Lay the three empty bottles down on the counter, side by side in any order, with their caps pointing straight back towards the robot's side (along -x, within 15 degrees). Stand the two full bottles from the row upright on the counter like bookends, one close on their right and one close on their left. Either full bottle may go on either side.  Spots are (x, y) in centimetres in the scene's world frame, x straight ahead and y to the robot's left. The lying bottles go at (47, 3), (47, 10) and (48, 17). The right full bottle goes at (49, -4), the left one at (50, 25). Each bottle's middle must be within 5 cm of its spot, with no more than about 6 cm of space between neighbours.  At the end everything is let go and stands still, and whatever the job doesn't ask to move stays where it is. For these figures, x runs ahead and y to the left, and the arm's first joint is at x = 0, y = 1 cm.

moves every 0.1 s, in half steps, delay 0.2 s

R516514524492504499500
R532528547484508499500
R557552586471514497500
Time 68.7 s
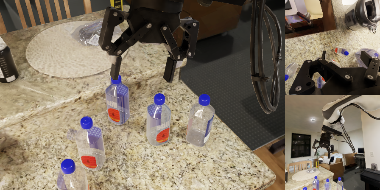C541 R500579344482594470407474475086e601510284

R575568615459518497500
R587580636448522492500
R588584646439526488500
R581578647435530488500
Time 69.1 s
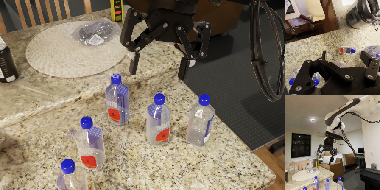C541 R511588357481589458404474488086e597509294

R574572646433532489500
R572570644432532493500
R572568644434532494500
R576568644435532500500
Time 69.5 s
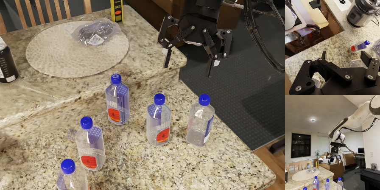C541 R527601377477573436403481513086e587512318

R580570645438532504500
R582570645438532508500
R586570644439530512500
R581570637439528514500
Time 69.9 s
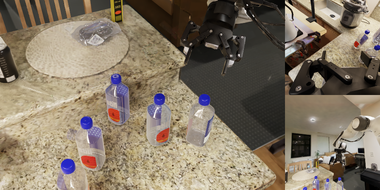C541 R540613396463550422407489536086e583525346

R578570631437526514500
R554570599445520513500
R533568568455514511500
R507548531473506506500
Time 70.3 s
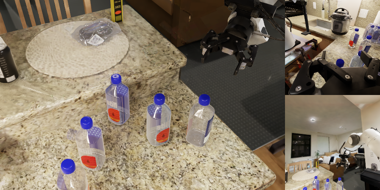C541 R553624412447522418416496554086e588548369

R489522510484500503500
R483496505494496499500
R485480508
R491476509
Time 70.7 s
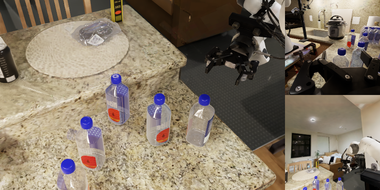C541 R554634414444510418418499557086e592563377

R497480509
R499482506
R501484504
R501486504
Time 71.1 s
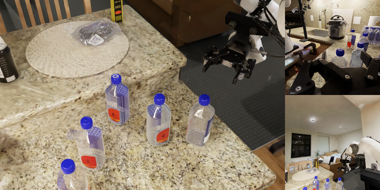C541 R553633415445511417417499556086e591563377

R501490504
R501494504
R500496502
hold
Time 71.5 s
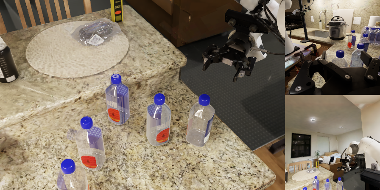C541 R553631415445511417417500555086e591563377

hold
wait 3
R483518481
R470534462
R453556437500502500493
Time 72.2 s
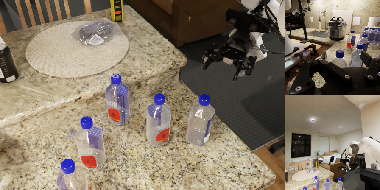C541 R553631415445510417417500556086e591563377

R440572417502502500493
R443564414504500501469
R450548417506500501474
R470526438508500499477
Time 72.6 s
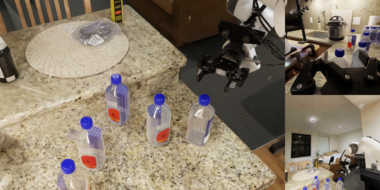C541 R546640408444507417417502556076e588562376

R485512458508502499486
R498502474508502499500
R503502483508502499500
R504504487510502500500
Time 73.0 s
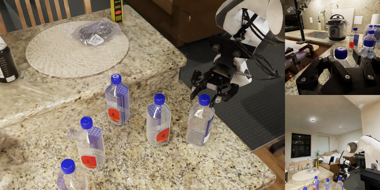C541 R541643401445507417417502555053e585559375

R504506489510502500500
R504506489508502501460
R504506487508500499460
R504506489506500499460
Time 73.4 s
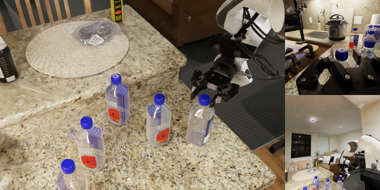C541 R541643401444507417417501556050e585557374

R503504491506498499460
R503488493504498499467
R505474495502498498468
R504460497502498498468
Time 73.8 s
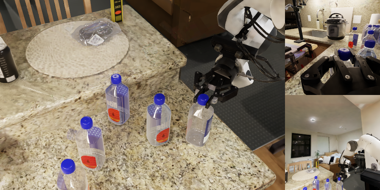C541 R541643400443509418418499557032e585555373

R504450499
R504456499
R504464497
R503478495495496497490
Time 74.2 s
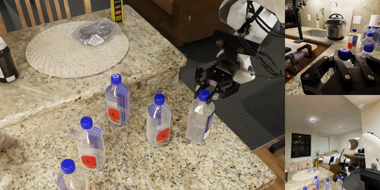C541 R541637400443511419418498557032e585551371

R503488495493496497490
R503494495493496497490
R504494497493496497490
R506494499493496497490
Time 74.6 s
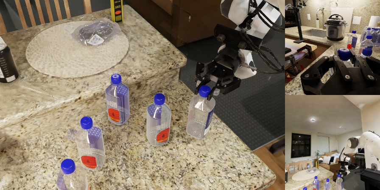C541 R541635400443512419418497557032e585549370

R506494499493496497490
R504494499493496497490
R503496504
R501500506
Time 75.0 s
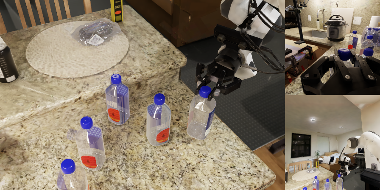C541 R541635399443510418418499557032e585549370

R501502506
R501504506
R501506504
R501506504
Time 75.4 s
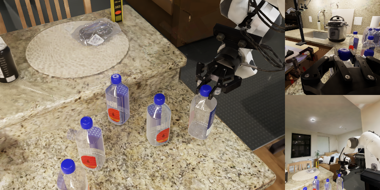C541 R541634399444510418417500556032e585549370

R500506502
hold
hold
hold
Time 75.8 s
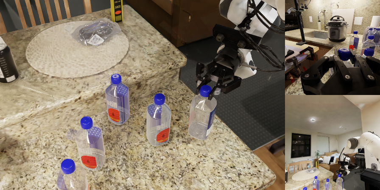C541 R542635400445510417417500556032e584550370

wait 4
R492500473510496500490
R483504448520490501490
R469510406538482498490
R455512370550474498490
R443510335562466496490
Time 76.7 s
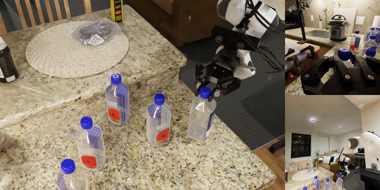C541 R540637396448514416415497552032e582546367

R441508313568458495490
R441510309570454495490
R445514312572452496490
R447526334573450498490
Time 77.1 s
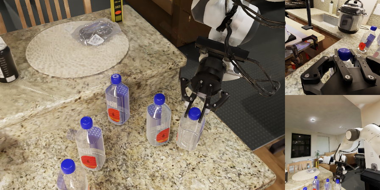C541 R530640376467540415406488531032e575531351

R450534356575450500490
R452546392576452504490
R453556423576454506490
R457564460576458508490
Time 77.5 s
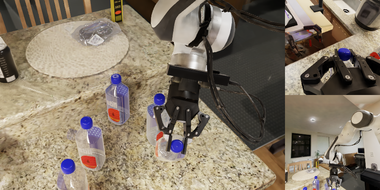C541 R517645355489569428401484499032e573517330

R462568488575460510490
R472570515575466510490
R479570532573468510490
R489568542571472511490
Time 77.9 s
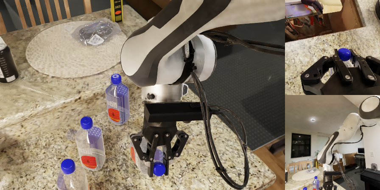C541 R508656351499590457405485472032e572514319

R491568546569474511490
R495576543561478512490
R494584537555480511490
R498584525538486508490
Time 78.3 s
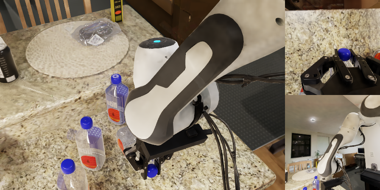C541 R506666359498600492411495455032e568515318

R498582512523492506490
R497562505511496506490
R494542501507498505490
R492522501503498506490
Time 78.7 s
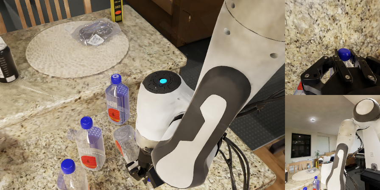C541 R506678362497600507414501450032e561519322

R490508502
R490500502
R492500499
R494500499
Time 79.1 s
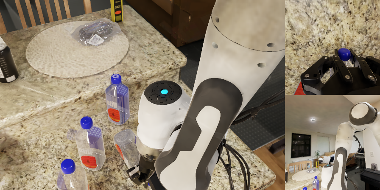C541 R506680363496600508414501449032e557521324

R495502497
R497502496
hold
R501500496
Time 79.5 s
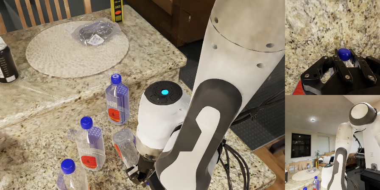C541 R505680363495599509414500449032e557521324

R504498497
R504498497
R504498497
R504498497
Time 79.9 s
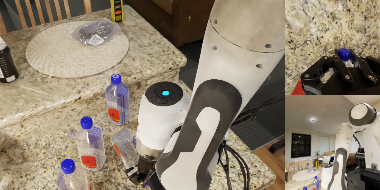C541 R505681363494599509414499449032e557522324

hold
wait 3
R500496500500500498525
R500496500500500498525
R502464502502500498540
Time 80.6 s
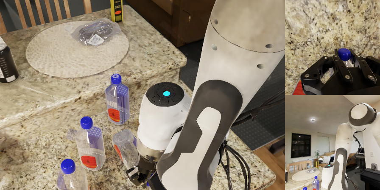C541 R505681363494599509414499449032e557521324

R502434502502502498540
R508392523501510496539
R513362544501518494531
R520344574497530494522
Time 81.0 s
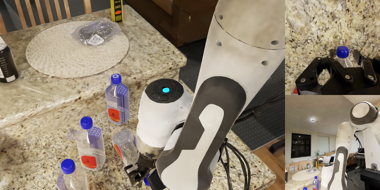C541 R505675364495599509414500450064e562518321

R522338598495540495513
R522344608489546498505
R518352611486548500500
R513364607484546501500
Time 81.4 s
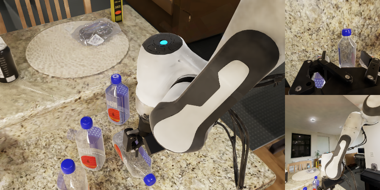C541 R508652377499600510406502465086e576512315

R509372604482544503500
R504388597484538501500
R501402591486532500500
R492452564488522500500
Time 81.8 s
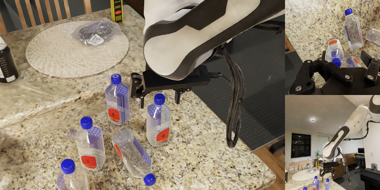C541 R513632394500600505401500488086e583510312

R487496543490516502500
R481528519492508499500
R479538509492504499500
R477532506492502501500
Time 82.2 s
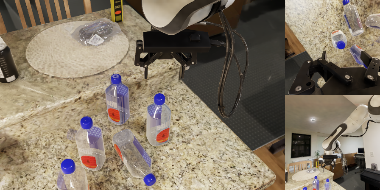C541 R515625402500600503400500497086e583510314

R475522508494502503500
R475514508
R475508508
R475508508
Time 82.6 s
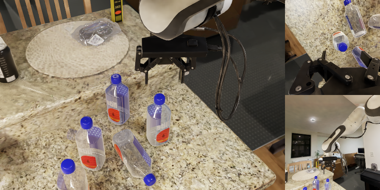C541 R515628402502600501400502498086e581511316

R475506508
R477508508
R479508507
R485508505
R490504502
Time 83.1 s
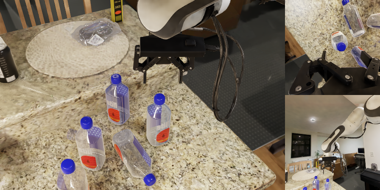C541 R513628403500600500400500500086e580511316

R496500501
hold
R504496499
R504498497
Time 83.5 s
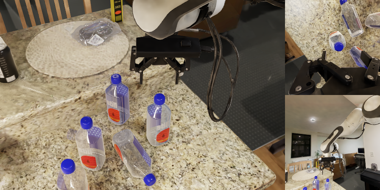C541 R512629403500600500400500499086e578512318

R503498495
R501498496
R501498496
R503498495
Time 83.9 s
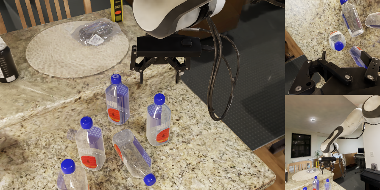C541 R512629403500600500400500498086e578512318

R503498495
R503498495
R506528499
R508556501
R507586505500500500471
R506608509500500500471
R502594510500500498470
R502572510500500498480
R500540510502500500489
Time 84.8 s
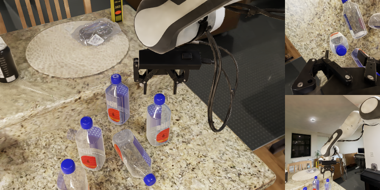C541 R513641403500600499400500499065e575513321

R497518509
R499508506
R499506504
R501506504500500500460
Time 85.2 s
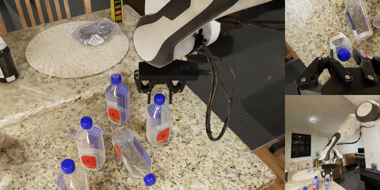C541 R513645404500600500400500499053e572515323

R500508502500500500460
R500508502500500500460
R500506502500500500460
R500484500500500500467
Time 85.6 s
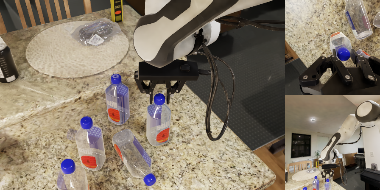C541 R513645404500600500400500499032e572515323

R500464500500500500468
R500440500500500500468
R500416500
R500412500
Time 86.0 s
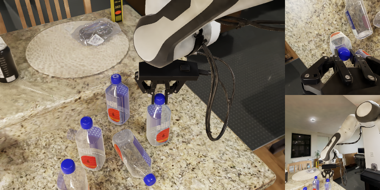C541 R513645404500600500400500499031e572515323

R500416500
R502434500
R504450499
R504462499
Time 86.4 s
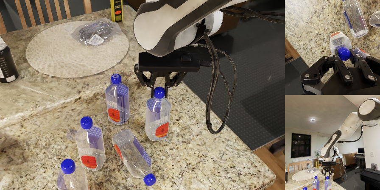C541 R512638404498600500400498499031e575513321

R504466499
R504468501
R502476502
R502486500
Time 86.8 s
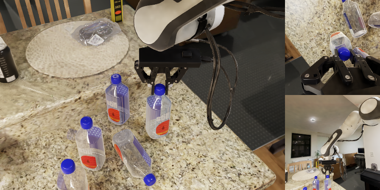C541 R513635404499600500400499498031e576513320

hold
hold
R500506500
R500506500
